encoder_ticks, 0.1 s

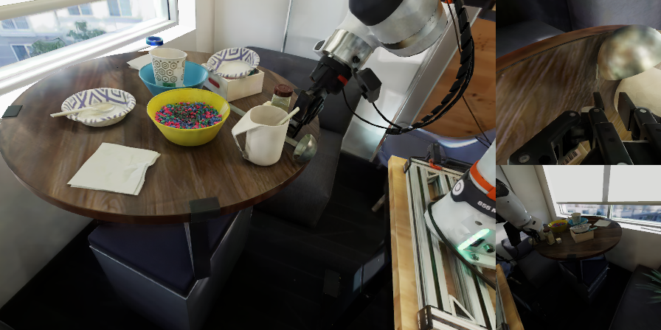R joints 35 -19 -41 -161 47 157 -35, 417 29 37, 28 47 -84, 17 83 52, 24. Camera 352 534 364, 22 -71 -66, -92 -38 10
2445,1835,1581,213,2586,3829,1653,24

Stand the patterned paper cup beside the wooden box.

2393,1800,1608,202,2519,3808,1701,24
